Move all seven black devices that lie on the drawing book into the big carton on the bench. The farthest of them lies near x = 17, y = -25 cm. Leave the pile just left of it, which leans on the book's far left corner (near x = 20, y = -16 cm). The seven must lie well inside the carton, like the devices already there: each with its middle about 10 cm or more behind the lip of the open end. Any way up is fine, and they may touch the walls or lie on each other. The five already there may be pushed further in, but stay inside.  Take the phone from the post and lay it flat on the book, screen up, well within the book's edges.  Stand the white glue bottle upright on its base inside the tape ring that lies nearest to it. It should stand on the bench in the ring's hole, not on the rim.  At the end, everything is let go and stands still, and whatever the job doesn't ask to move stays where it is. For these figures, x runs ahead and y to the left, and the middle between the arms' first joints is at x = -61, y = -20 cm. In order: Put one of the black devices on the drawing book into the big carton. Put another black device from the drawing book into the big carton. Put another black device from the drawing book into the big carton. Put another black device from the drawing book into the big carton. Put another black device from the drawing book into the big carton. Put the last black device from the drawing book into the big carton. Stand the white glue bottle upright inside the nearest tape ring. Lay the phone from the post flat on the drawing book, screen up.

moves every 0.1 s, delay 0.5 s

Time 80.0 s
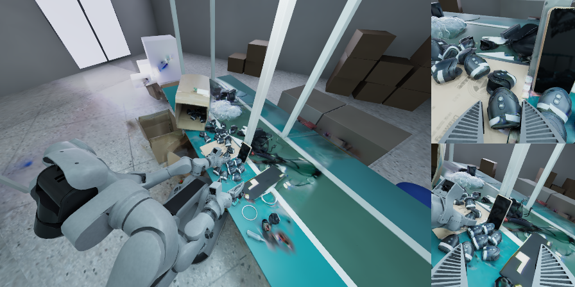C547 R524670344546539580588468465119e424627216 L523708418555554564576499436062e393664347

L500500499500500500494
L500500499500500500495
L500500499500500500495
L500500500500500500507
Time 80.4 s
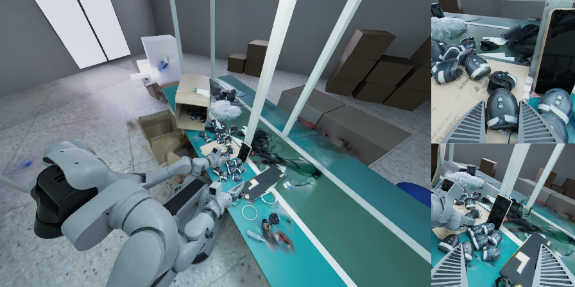C547 R524670344546539580588468465119e424627216 L523708419555554564577499436054e393664348

hold
hold
hold
L496489495
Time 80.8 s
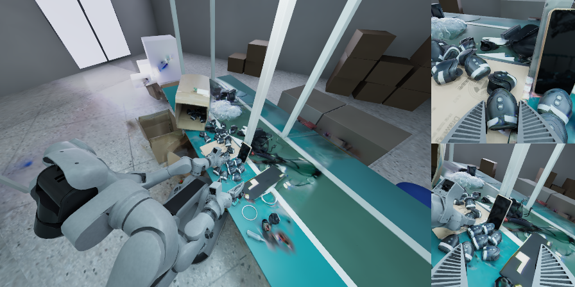C547 R524670344546539580588468465119e424627216 L523708418555554564577499436053e393664348

L492477490
L492470493
L494468498
L493477504
L492487507500499500500
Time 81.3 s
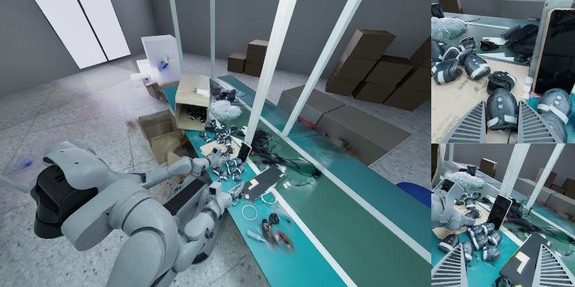C547 R524670344546539580588468465119e424627216 L523707418555554564577499436053e393664347

L490492510
L490493510
L491494509501499501500e499501497
L491497509e499501496
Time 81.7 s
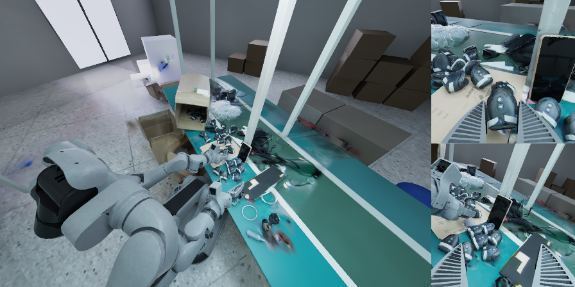C547 R524670344546539580588468465119e424627216 L520696416555554564577499436053e393664346

L490500509
L488500511501499501500
L488501511
L488501512
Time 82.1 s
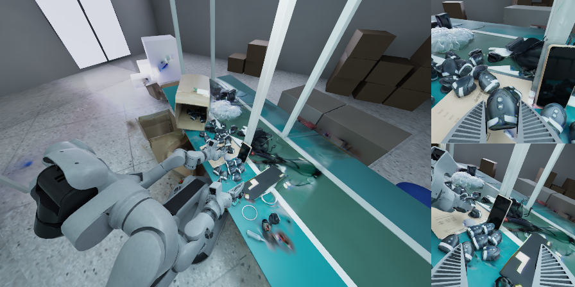C547 R524670344546539580588468465119e424627216 L517692420554554565577499437053e392665346

L488501512500499501500
L489501510
L492500507
L492501508501499501500
